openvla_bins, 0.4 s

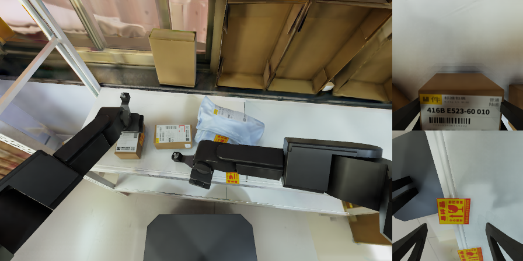R 25 153 620, -1 51 86, 29 -82 49, 77. L -253 -15 695, -1 16 99, 100 1 1, 71. Base. Camera 651, 0 -50 -87

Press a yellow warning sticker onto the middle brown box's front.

128 128 132 129 129 128 195 130 133 132 126 130 127 139 128 128 128
